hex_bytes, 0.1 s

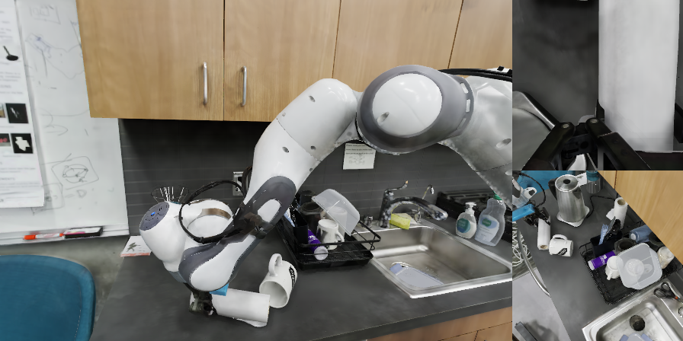R -86 513 560, 31 89 34, -16 41 -90, 60. Camera 549, 1 25 97, 100 -4 0

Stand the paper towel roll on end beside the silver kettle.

7DB7EE77082177987BC59
